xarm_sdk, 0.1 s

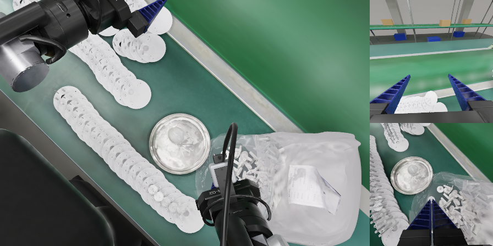R 282 -124 27, 32 55 -77, 87 -50 0, 5. L 440 217 217, 95 -14 -28, -15 -99 0, 103. Camera 203 -99 1002, 11 10 -99, 68 -73 0
right.set_servo_cartesian([282.1, -123.6, 27.1, 179.7, -39.5, 60.5])
right.set_gripper_position(43)
left.set_servo_cartesian([439.7, 216.9, 217.0, 179.4, -73.8, -7.9])
left.set_gripper_position(850)

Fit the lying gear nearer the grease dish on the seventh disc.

right.set_servo_cartesian([280.6, -121.8, 44.1, 179.6, -39.7, 60.5])
right.set_gripper_position(0)
